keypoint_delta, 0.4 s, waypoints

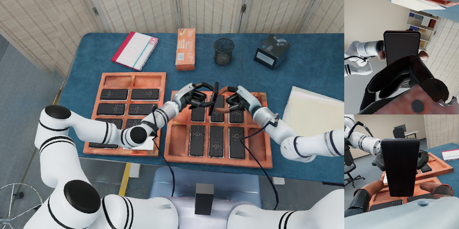R 80 719 392, -99 13 9, 12 26 96, 66, tips -6 80 134, -13 139 147, -18 83 83, -33 84 73, -48 86 62. L 58 688 402, 99 -12 -9, 12 25 96, 54, tips 11 86 127, 27 131 147, 33 80 94, 46 78 77, 62 74 66. Camera 889, -11 89 44, 99 12 0

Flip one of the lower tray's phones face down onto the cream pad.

R497498501499503493501505507t500501500i500499500 L510499501497495479502506520t500500500
